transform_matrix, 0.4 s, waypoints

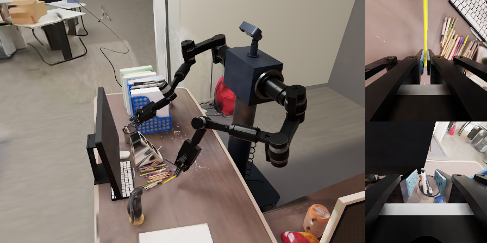R 696 -203 179, 68 -41 -61, -32 -91 25, 36. L 534 224 69, 47 2 -88, 49 -84 24, 5. Camera 868 1242 1154, -28 -78 -56, -94 34 0
right matrix: 0.660 -0.323 0.679 0.696 -0.025 -0.912 -0.410 -0.203 0.751 0.253 -0.610 0.179; gripper: 0.036
left matrix: 0.737 0.489 0.465 0.534 0.545 -0.838 0.017 0.224 0.398 0.242 -0.885 0.069; gripper: 0.005

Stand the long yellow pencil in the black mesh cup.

right matrix: 0.714 -0.362 0.600 0.681 -0.098 -0.900 -0.426 -0.208 0.694 0.245 -0.677 0.196; gripper: 0.038
left matrix: 0.736 0.490 0.467 0.534 0.547 -0.837 0.018 0.224 0.400 0.242 -0.884 0.069; gripper: 0.001
